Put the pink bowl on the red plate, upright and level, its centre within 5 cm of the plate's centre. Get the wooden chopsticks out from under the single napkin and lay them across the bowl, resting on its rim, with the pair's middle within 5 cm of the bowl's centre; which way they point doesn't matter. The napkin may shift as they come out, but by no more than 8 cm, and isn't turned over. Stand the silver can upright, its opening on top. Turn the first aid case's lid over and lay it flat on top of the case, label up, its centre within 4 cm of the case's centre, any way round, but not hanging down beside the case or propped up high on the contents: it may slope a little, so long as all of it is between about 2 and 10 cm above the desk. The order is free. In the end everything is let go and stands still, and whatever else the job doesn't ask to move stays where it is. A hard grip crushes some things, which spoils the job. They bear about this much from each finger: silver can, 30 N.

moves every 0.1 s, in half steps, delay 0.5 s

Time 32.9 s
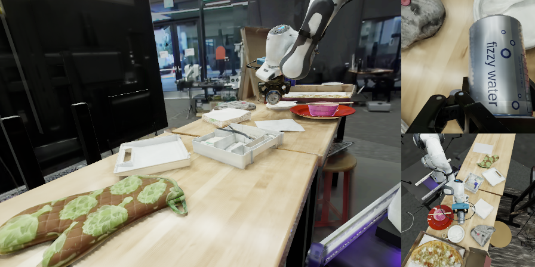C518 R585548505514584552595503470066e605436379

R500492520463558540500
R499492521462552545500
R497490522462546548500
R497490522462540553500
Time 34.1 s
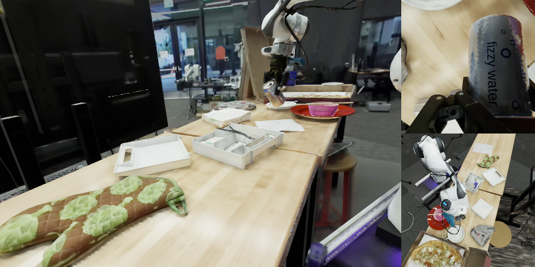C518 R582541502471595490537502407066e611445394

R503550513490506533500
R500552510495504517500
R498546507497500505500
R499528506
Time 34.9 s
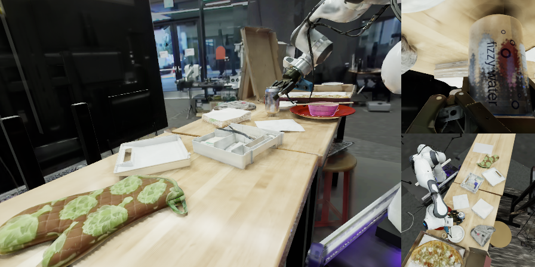C518 R580546504423561482522500403066e625458405

R511514504499502496522
R511514501499502496520
R510512503499502496510
R510510503
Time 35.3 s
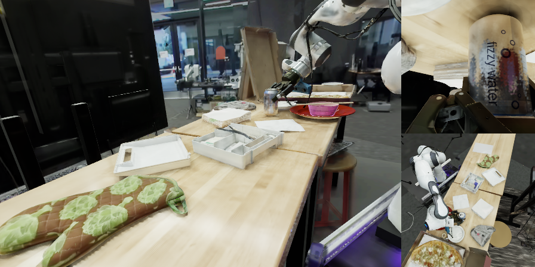C518 R579547504422560482523501403066e625460407

R507506502
R504504502
hold
hold
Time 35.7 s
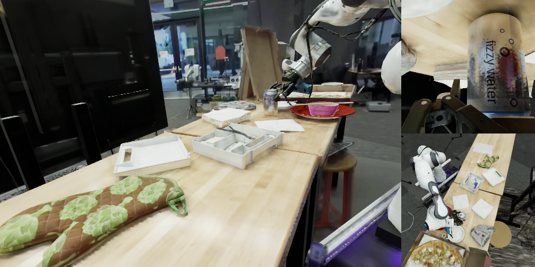C518 R579548504422560482523500403087e626460407

hold
hold
hold
hold
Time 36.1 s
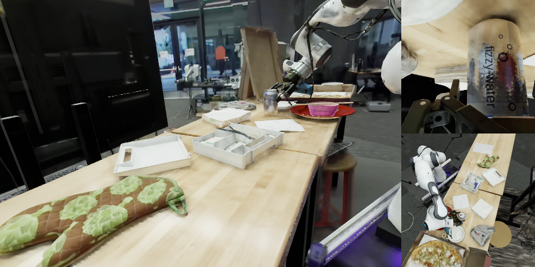C518 R580549505422561482522500402088e626460407

hold
hold
hold
hold
R522476505
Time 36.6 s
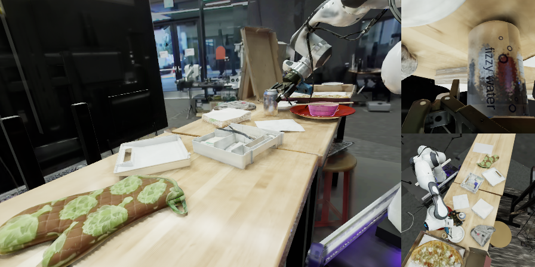C518 R580549505423561482522500402088e626460407

R543456509
R563424512
R573400509
R551370490490500497500
R523350474484502492500
R457370439470508478500
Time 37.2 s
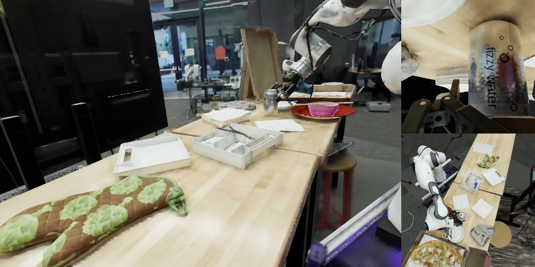C518 R581549506423562483522500402088e626460407

R407398411458512467500
R367444386457516458460
R348480368456520453460
R350508361460524450460
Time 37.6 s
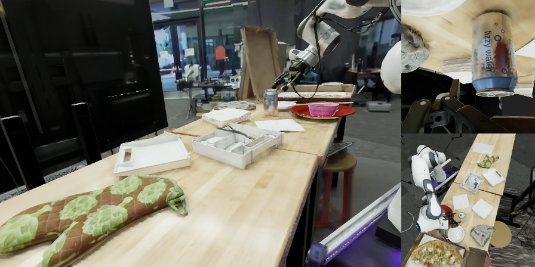C518 R590535508424563484520499402088e627458405

R359522364465528449460
R368528365469530451467
R372528367473532450477
R373526368477534452487
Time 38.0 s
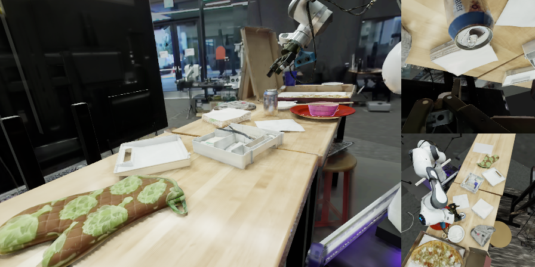C518 R577519500434571476511478403080e621450398

R370526371483534452500
R368524372490534455500
R371526375492536455500
R372526377497536457500
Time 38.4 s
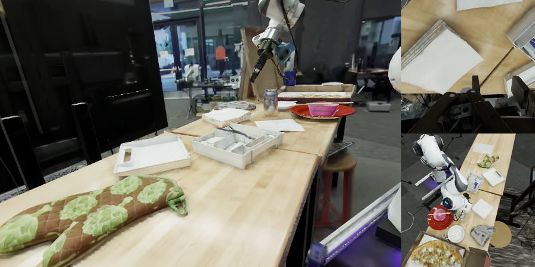C518 R553521482451581469491460409040e609441389

R372526380501538459500
R371526382505538461500
R371524385507538464500
R371524388510538467500
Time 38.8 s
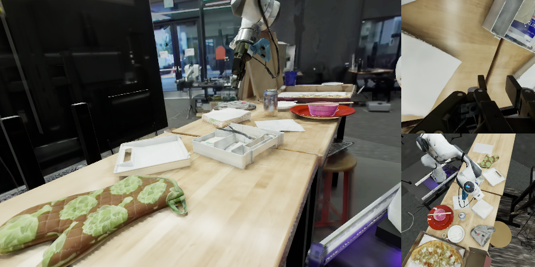C518 R530524465467589468466457416031e601437380

R369526392512540470500
R367530396516540475500
R361534401515540478500
R355538403516540482500
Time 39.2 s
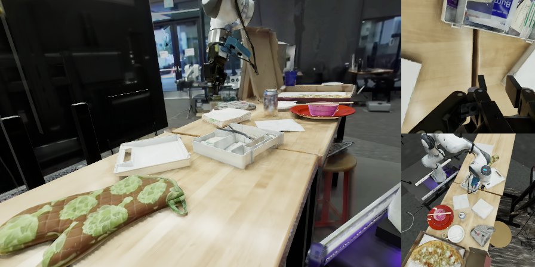C518 R505527445483595474441469426031e593436374

R352542406519540485500
R350550410520540490500
R350556410519540492500
R352566413519538495500
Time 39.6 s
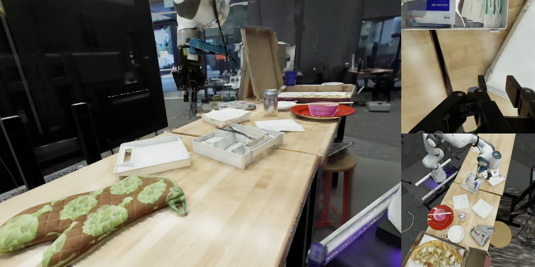C518 R485530427493599485424485437031e585437370

R354574419520538500500
R370574432518534501500
R384572444517530502500
R410558464512524503500
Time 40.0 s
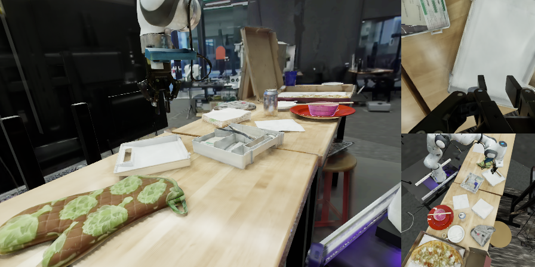C518 R465534413497600496413495451031e575441368

R431544478510520503500
R458530495506514501500
R479518506502508499500
R493514511
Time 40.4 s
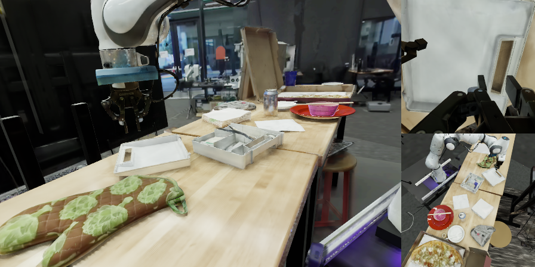C518 R445542398497600508406500466031e562450365

R501512512
R505512509
R507514505
R507514502
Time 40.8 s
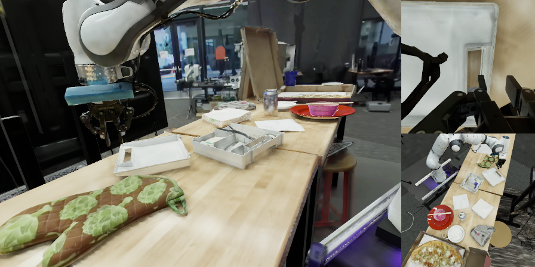C518 R435547392495599514403499475031e554457362

R506510501
R504504499
hold
R502496499
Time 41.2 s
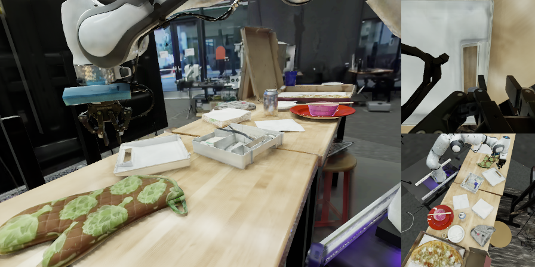C518 R434547393495599514403498476031e553458362

hold
hold
hold
hold
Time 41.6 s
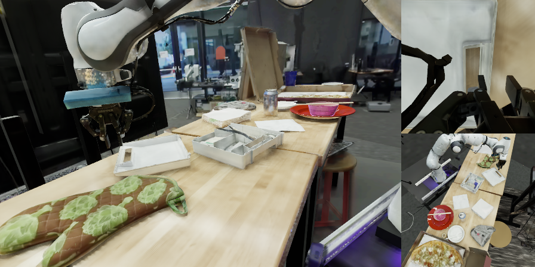C518 R434549394497599514403500476031e552459362

hold
hold
hold
hold
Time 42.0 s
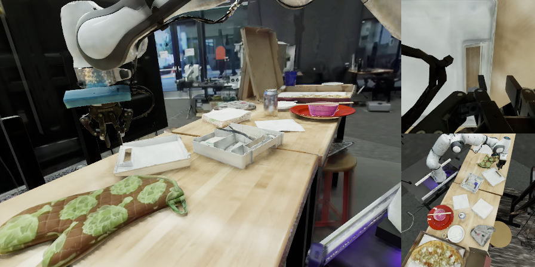C518 R434549394497599514403500476031e552460362

R506526501
R509552505
R511570507
R506578511
R500572513
R497562515
R496538514504500505500
R494520512504500505500
R496508511505500506468
R495502509505500506468
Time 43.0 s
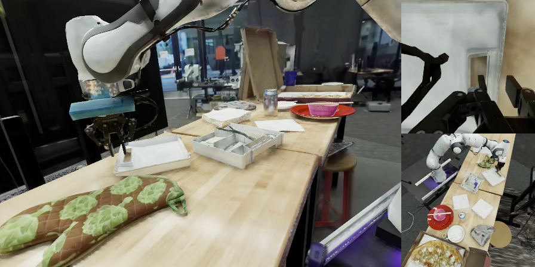C518 R436557394499599512403502476031e551461363

R496502511505500503471
R497502510505500503479
R497502510505500503479
R499502508504500502479
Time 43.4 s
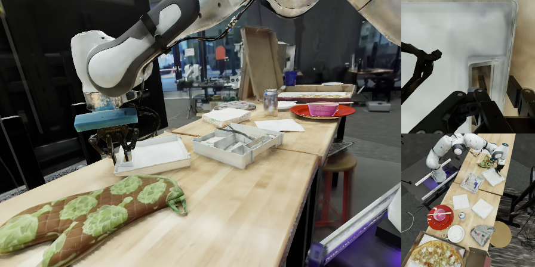C518 R436564394499599511403502476030e550464364

R497488505
R491472505
R488462504
R485452504
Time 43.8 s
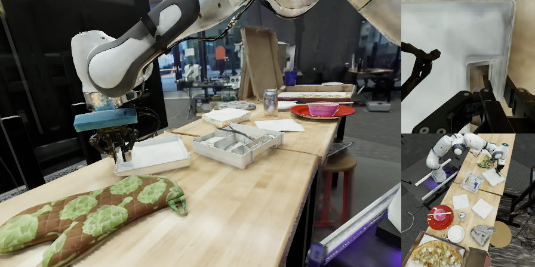C518 R436563395498599512403501476020e550464364

R488458501
R496468498
R502478496
R503482495
